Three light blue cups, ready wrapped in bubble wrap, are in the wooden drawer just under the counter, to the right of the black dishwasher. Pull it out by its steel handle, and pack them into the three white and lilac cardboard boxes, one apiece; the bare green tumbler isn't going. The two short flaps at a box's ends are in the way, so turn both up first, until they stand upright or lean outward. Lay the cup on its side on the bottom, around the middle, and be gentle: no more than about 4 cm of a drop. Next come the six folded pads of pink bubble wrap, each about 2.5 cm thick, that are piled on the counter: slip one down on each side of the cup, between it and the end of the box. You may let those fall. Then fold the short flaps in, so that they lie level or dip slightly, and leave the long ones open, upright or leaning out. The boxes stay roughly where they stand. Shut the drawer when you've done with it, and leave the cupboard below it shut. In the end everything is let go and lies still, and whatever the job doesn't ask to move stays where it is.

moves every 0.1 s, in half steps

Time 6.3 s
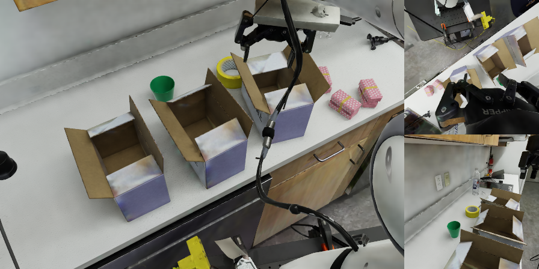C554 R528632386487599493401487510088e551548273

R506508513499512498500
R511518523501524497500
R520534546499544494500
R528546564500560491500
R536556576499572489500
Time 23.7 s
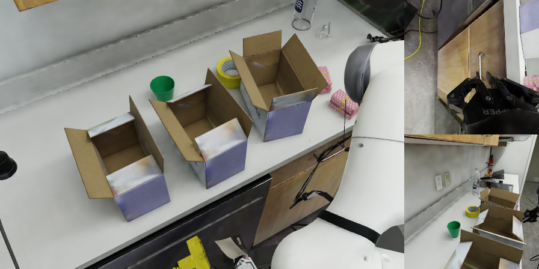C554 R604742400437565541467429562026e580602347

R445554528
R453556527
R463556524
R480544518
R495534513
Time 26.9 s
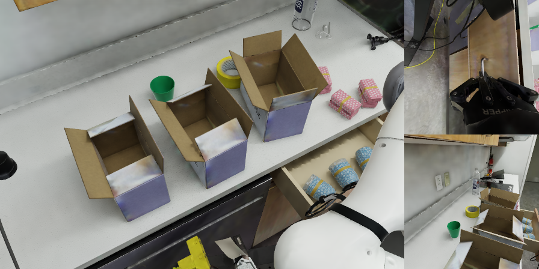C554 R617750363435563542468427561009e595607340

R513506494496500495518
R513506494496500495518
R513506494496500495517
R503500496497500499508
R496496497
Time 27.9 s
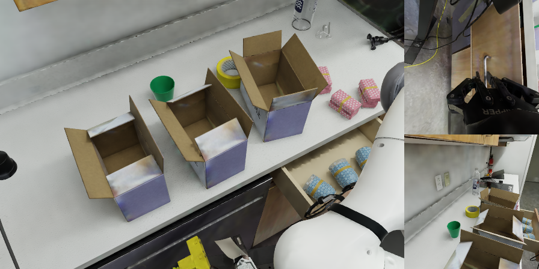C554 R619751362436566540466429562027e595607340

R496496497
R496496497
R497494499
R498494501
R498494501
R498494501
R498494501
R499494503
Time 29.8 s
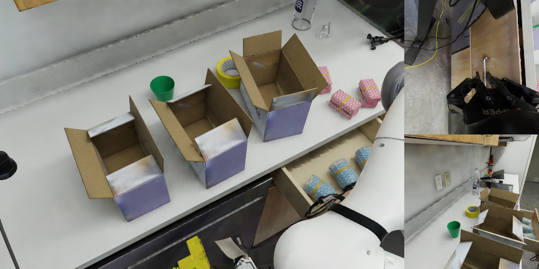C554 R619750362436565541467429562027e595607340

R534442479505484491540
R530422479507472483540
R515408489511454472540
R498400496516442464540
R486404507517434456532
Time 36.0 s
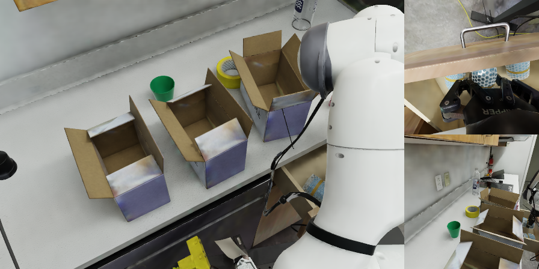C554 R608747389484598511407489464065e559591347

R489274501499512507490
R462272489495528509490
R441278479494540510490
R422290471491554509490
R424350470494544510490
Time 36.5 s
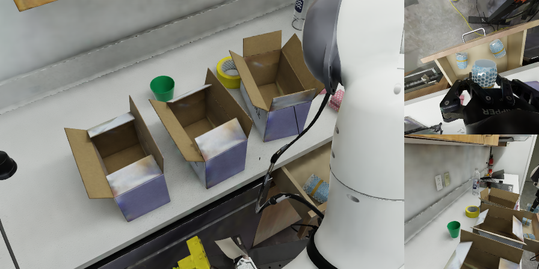C554 R609706391489599513402491482065e553564324

R421364469494546510490
R436404468494538510490
R444396471493542508490
R451406477494538507490
R446392479494542507490
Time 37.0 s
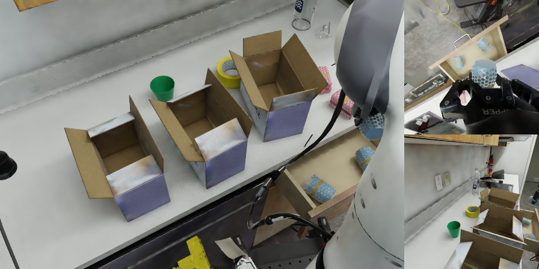C554 R601687389492599511401491506065e555553302

R448400480497538508490
R439378478495548509490
R449398478495540509490
R443372478494552505490
R425376505490566502490
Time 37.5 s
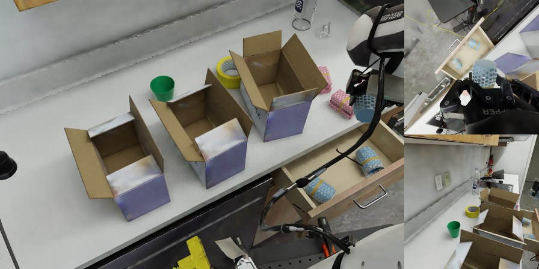C554 R593671389493599512404489527065e564549282

R404380530487580500490
R385414570486584498490
R381452599482584495490
R381486617480586494490
R380508630477586493490
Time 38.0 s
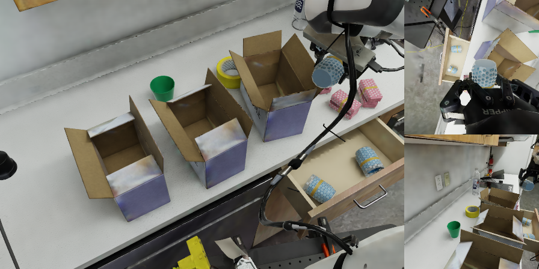C554 R567654403495599513432487572065e559549283

R382516638474586492490
R385516644476584491490
R405512625479572492490
R425508607481560493490
R461504567484540494490
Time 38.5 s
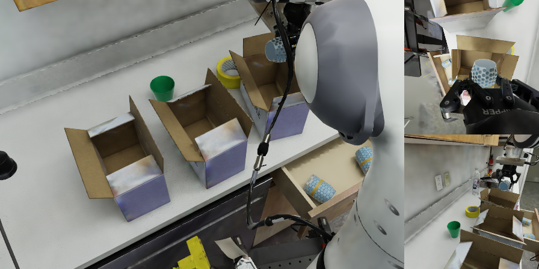C554 R546656423499600506465494593065e546554305

R489498536488526493490
R504496514488516494490
R507492501489512496490
R507492497490510498490
R509494496492510497490
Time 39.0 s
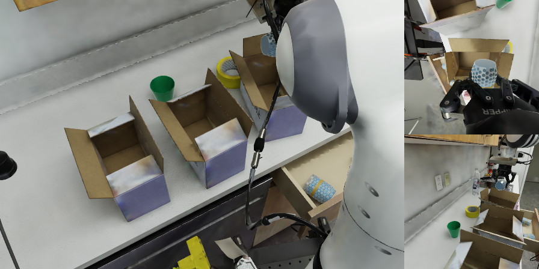C554 R544656428501600504473497596065e542556311

R507498497492508497490
R503502496494504496490
R501504497
R499504498
hold
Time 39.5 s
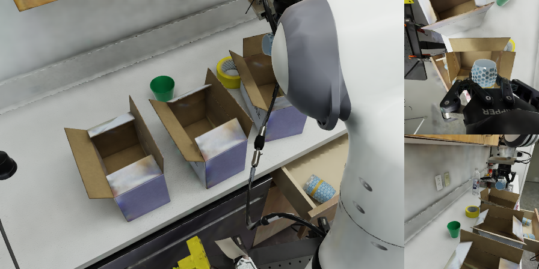C554 R544656428502600500476500597065e542557312

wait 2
R501496497
R501496497
R501498497
R501498497
R502522499
R501548502
R500584504
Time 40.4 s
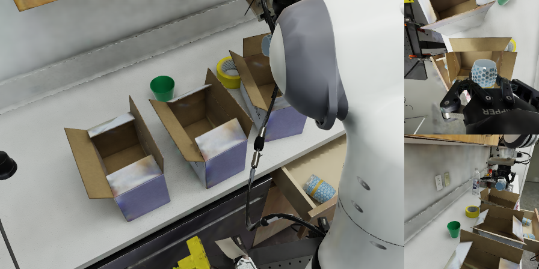C554 R544658428503600500476501597065e541558313

R500616509
R499642512
R498654510
R500658509504498505490
R502658508505496506490
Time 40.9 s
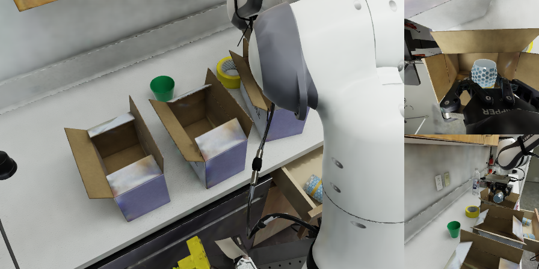C554 R545682428505600499477502597065e537564322

R503652507505496506490
R505646506505498506490
R505620506505498506490
R503598507504498505490
R501576506505498506490
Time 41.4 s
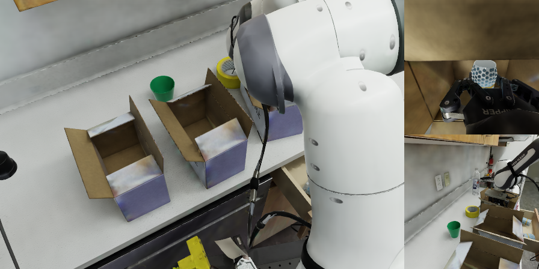C554 R546705428505600498476503597065e534572331

R500562509505498506490
R498540510505498506490
R501526511505498506490
R499514512505498506514
R499508512505498506514
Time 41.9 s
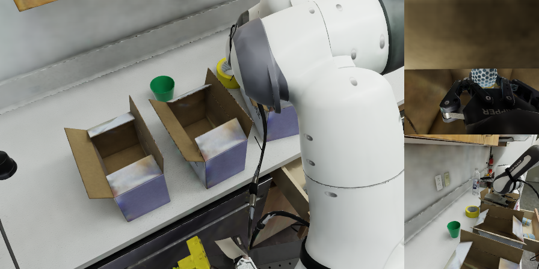C554 R546710428505600499476503597068e533575334

R499508512505498506514
R500510509505498506508
R502512504
R503510501
R501510497
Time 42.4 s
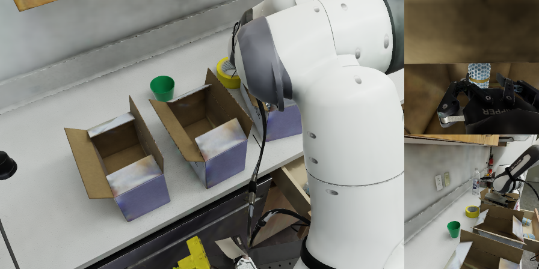C554 R546711430502600501475500597079e534575334

R499508498
R499508498
R499506498
R499506498
R499506498
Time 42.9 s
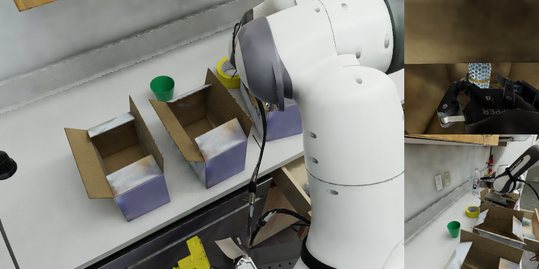C554 R546711429502600501475500597079e535575334

R497504499
hold
hold
hold
R501494497
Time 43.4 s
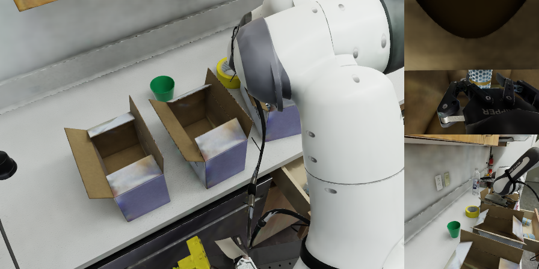C554 R545713429502600501475499597079e534576335

R502490499
R502488499
R502488499
R502488499
R502490499
R501492497
R500494496
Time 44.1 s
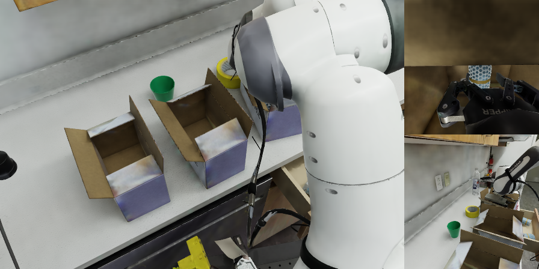C554 R546712430502600502475498597079e534576335

R499498494
R497500495
R498500496
hold
hold
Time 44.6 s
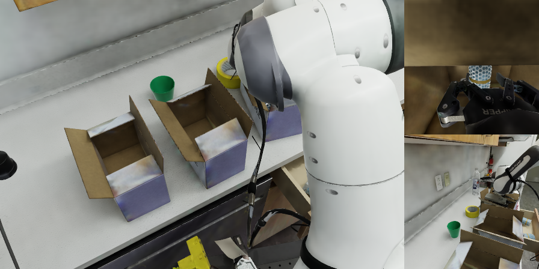C554 R545711429502600501475499597079e534575334

hold
hold
R500472500
R500444500
R498394501
R497354499
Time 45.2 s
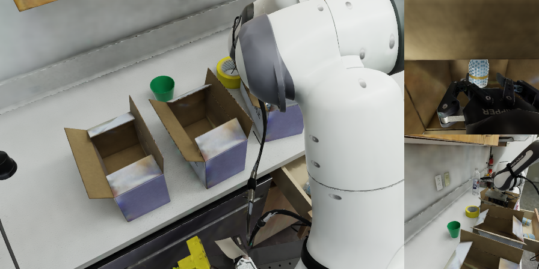C554 R545706430501600501475500597079e534573332

R498324496
R499310494
R500308491
R500312491
R548358499500480496491
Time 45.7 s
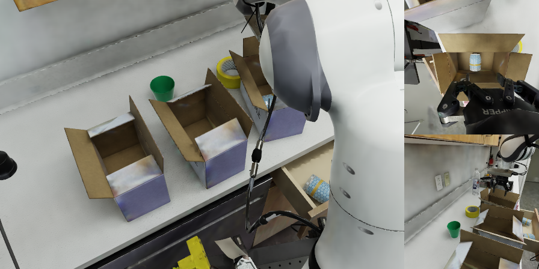C554 R545668429500600501474499596077e540560318

R596402507500458496491
R645456515500438496493
R672492522498426496500
R681510527498420496500
R673514533498416496500
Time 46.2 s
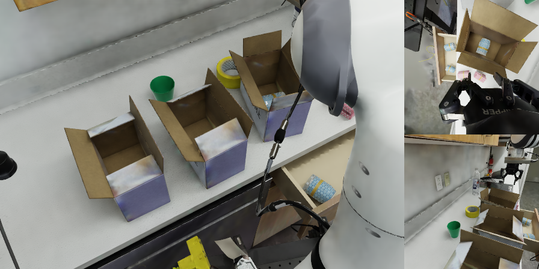C554 R571657429500600501439499579069e548559316

R665516539499414498500
R658516542499414498500
R657520547499414498500
R660526548498414501500
R658554549498418501500
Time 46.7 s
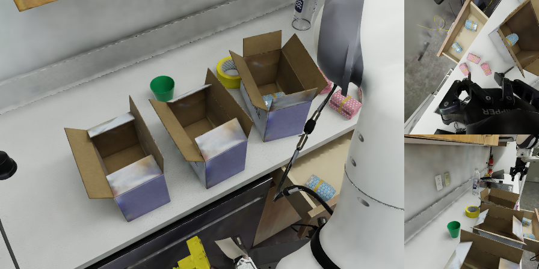C554 R599657431500600501409500542069e555563323

R656582550498420501500
R629628547500434500500
R601662545500448500500
R563684543502466499500
R536694543504480498500
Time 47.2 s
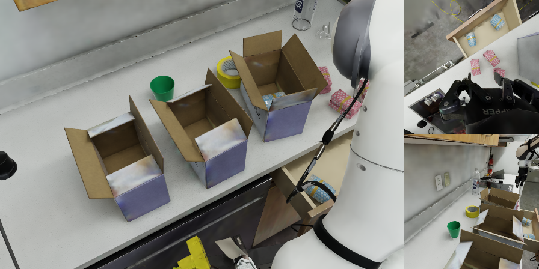C554 R622680434498600498400499503069e566576335

R519666540505488497500
R513636536505492497500
R513584532507496497500
R515544531508498498500
R516518528508498498500
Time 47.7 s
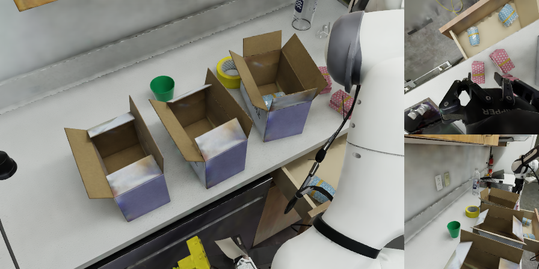C554 R623699435500600497400500500069e568585342

R513510527509498500500
R511512523509498500500
R509516520507498501500
R510516515
R508514512
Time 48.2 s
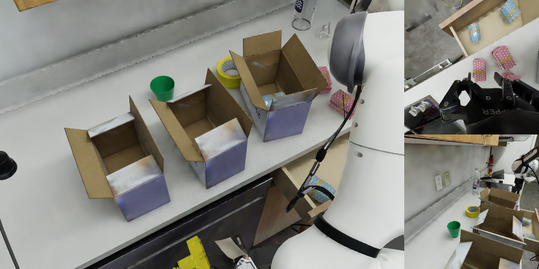C554 R624699437499600499400499500069e569586342

R504510509
R501504506
hold
hold
hold
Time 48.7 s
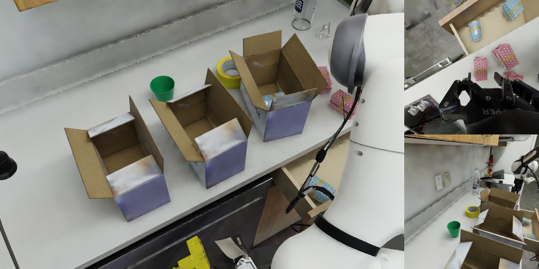C554 R624700439499600501400499499069e569588343

R500498496
R500500496
R500500496
R500500496
R500500496
R500500496
R500500496
R498516496499496498500
R498532496499494498500
R496550497499490498500
R498562501500488500500
R496564502500486500500
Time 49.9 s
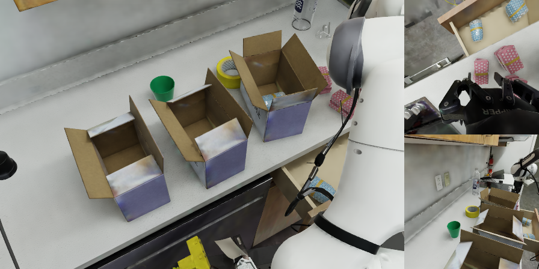C554 R624706438500600499400499495069e570590344

R498562505502486499500
R499540507502490499500
R500522509502494499500
R501506511
R501498511
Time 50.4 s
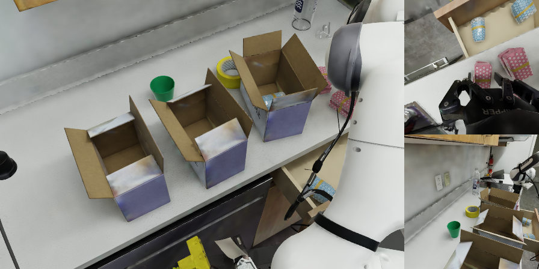C554 R624713437500600499400500490069e570593346

R502498513504498500460
R502498510504498500460
R502500508503500501460
R500500504500500500460
R499500503500500500460
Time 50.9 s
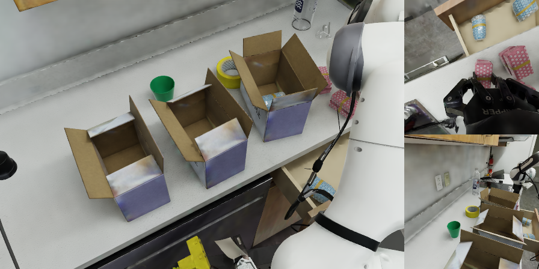C554 R624713439500600500401500490045e571593346

R498502501500500500460
R500502500500500500460
R502502499500500500460
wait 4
R500472500500510500490
R500446500500520500490
R499392498500540500490
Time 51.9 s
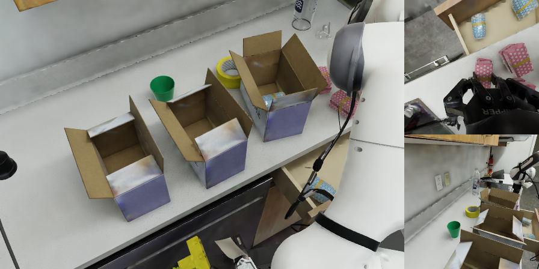C554 R625710440500600502400500494045e571592345

R497346493498556501490
R489310485496568502490
R480292481495574503490
R454298478496578506490
R434310474498582505490
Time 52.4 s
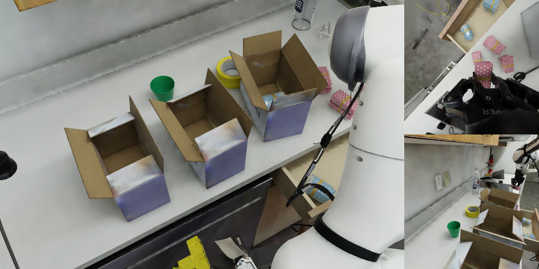C554 R625682442500600503404499529045e567582340

R394346473502582508490
R359376470502582510490
R326424461504574514490
R309458452505566515490
R304484447508560516490
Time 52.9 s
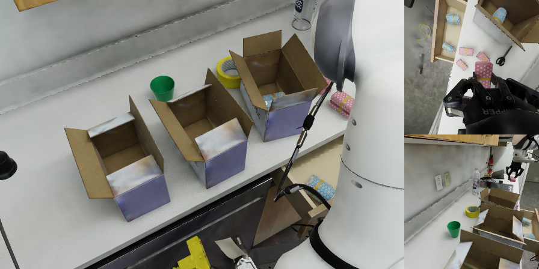C554 R598658444497600509430492571045e556568329

R307496448511558515490
R310502446511556515490
R311500444513554514490
R314502445513554514490
R317506445512552512490
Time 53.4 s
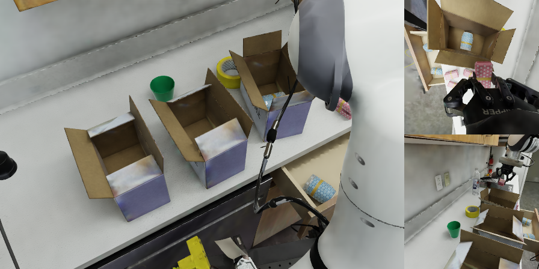C554 R562659443494598520456480588045e547560318

R345532454510544511490
R373556465507538510490
R423586479503528507490
R460608490502520504490
R486622504499514503490
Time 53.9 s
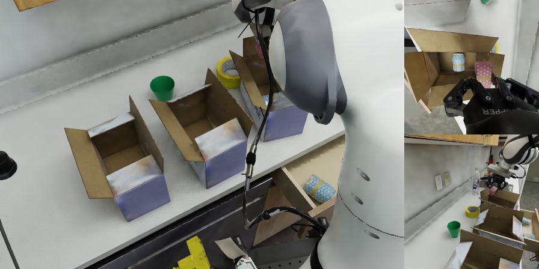C554 R541670441494596526472473592045e541560317

R498628514498510501490
R500618518498508501490
R501604520
R499564516
R499530512
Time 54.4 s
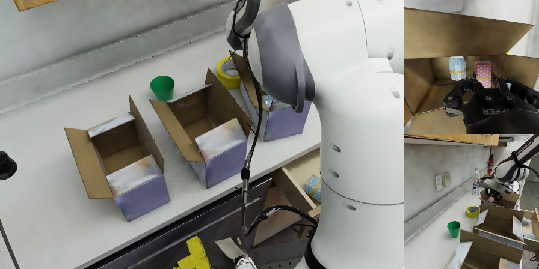C554 R541689444495597525476474594045e538567327

R498506505
R496494502
R497492499
R497496495
R498498492
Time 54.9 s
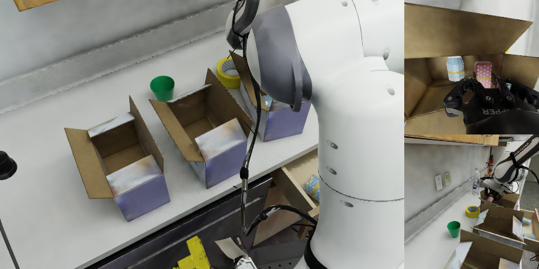C554 R541690445495596526476473593045e537568328

R498500492
R498500492
R498500492
R500500491
R500500491
R500500491
R500498491
R499498494
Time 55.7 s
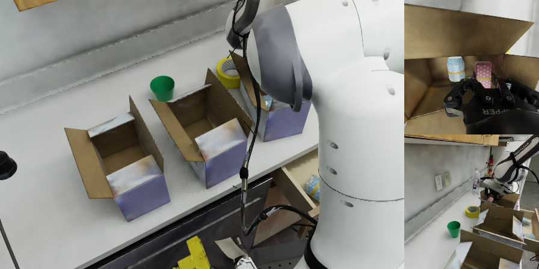C554 R540690445494597525476474594045e537568328

R500498496
R500498496
hold
hold
hold
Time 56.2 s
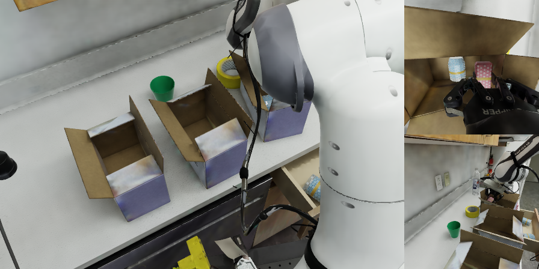C554 R540690444494597525476474594045e538568328

hold
hold
R499500503500500500514
R499500503500500500512
R499500503500500500512
R499500503500500500505
